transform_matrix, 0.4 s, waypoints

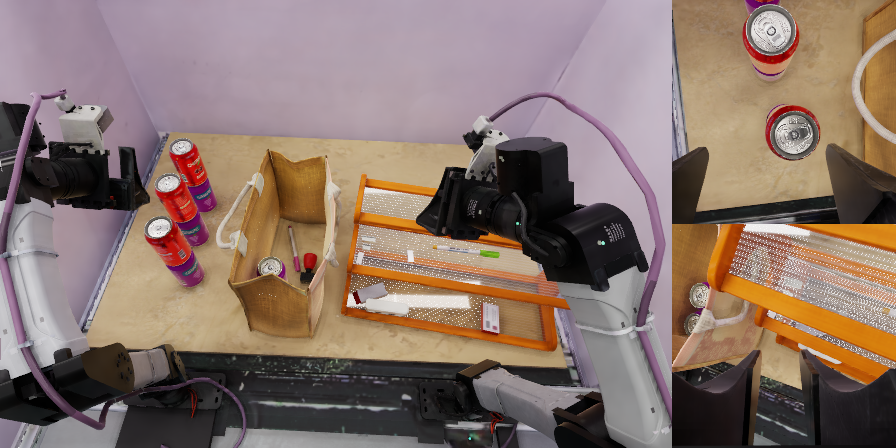R 223 -168 369, 68 41 -61, 24 -91 -35, 26. L 268 373 333, 71 -8 -70, -7 -100 4, 82. Camera -127 -15 860, 55 0 -83, 4 -100 2
right matrix: 0.698 0.237 0.676 0.223 -0.089 -0.907 0.411 -0.168 0.711 -0.347 -0.612 0.369; gripper: 0.026
left matrix: 0.705 -0.073 0.706 0.268 -0.022 -0.996 -0.081 0.373 0.709 0.041 -0.704 0.333; gripper: 0.082

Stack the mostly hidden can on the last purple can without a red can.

done
